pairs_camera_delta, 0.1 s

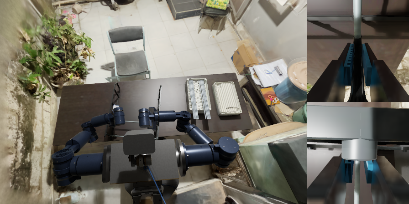R 29 170 1178, 30 36 88, -5 93 -36, 11. L -347 145 1192, -40 31 86, -7 93 -37, 11. Camera 1277, -1 -37 -93

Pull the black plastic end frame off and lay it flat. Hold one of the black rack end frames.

R: position x=+0 y=-1 z=-2 rotation rx=+0.0 ry=+0.0 rz=+0.2 grip=-11 | L: position x=+0 y=+0 z=+0 grip=-11
